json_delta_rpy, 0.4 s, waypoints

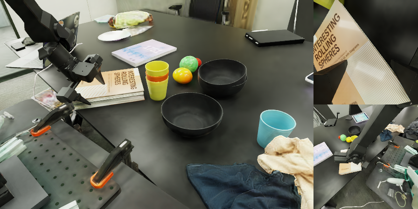R 359 216 51, 41 -20 -89, -90 -22 -36, 86. Camera 52 -338 421, 60 54 -59, 64 -76 -4

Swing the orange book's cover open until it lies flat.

{"arm": {"position": {"x": 4.5, "y": 11.1, "z": 36.5}, "rotation": {"roll": -0.2, "pitch": -2.4, "yaw": 6.9}}}
